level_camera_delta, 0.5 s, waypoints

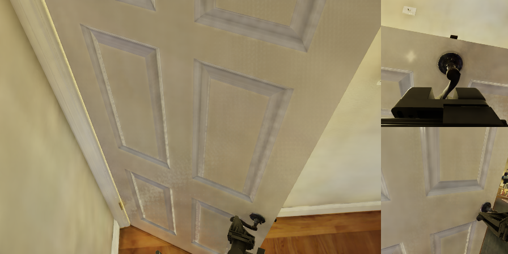R 182 1248 502, 39 1 92, 14 99 -7, 10. Camera 1370, 0 79 61, 100 0 0

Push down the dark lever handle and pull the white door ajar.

R499489486503504506490
